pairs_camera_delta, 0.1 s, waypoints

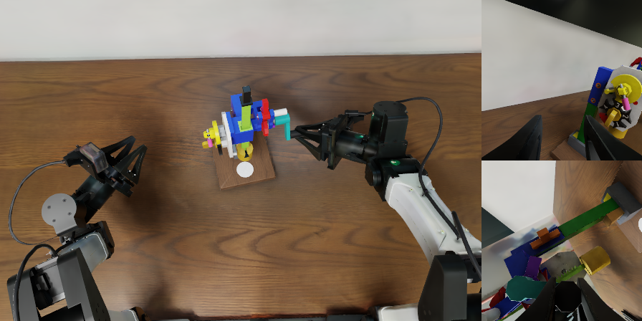R 130 -59 802, -83 -27 49, 10 79 61, 16. L -214 -30 754, 61 -77 19, 76 50 -41, 32. Camera 932, 0 -38 -93

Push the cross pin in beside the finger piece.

R: position x=+4 y=-3 z=-49 rotation rx=+1.7 ry=-0.4 rz=-0.6 grip=-16 | L: position x=+0 y=+0 z=+0 rotation rx=-0.2 ry=-0.1 rz=-0.3 grip=+1
